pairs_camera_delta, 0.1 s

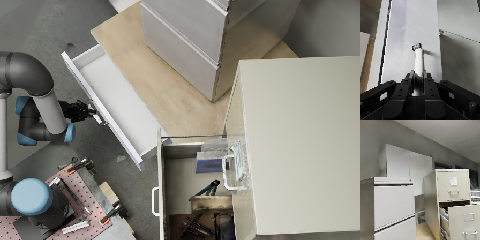R -366 -26 1875, 92 11 37, -36 58 72, 12. Camera 1645, 0 -38 -93

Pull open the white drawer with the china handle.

position x=-36 y=+22 z=-10 rotation rx=+0.2 ry=-0.3 rz=-0.1 grip=-12
